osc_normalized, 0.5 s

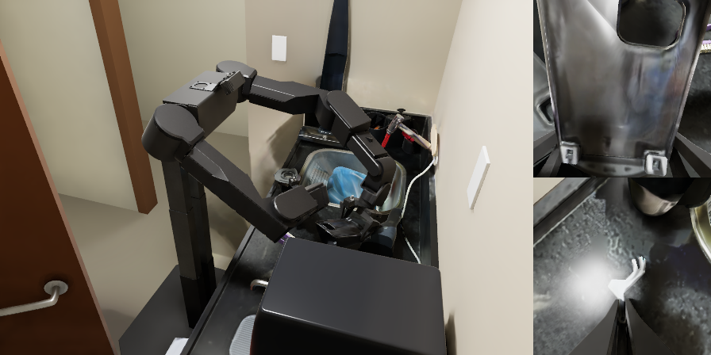R 382 131 14, -39 37 -84, 68 73 0, 7. L 606 11 102, -29 -41 -87, -81 58 0, 92. Base. Camera 689 -983 959, -29 77 -56, 93 36 0

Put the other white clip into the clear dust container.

[-0.002, 0.017, 0.038, -0.014, -0.007, -0.027, 0.95, 0.000, 0.000, 0.000, 0.000, 0.000, 0.000, -0.64, 0.000, 0.000, 0.000]
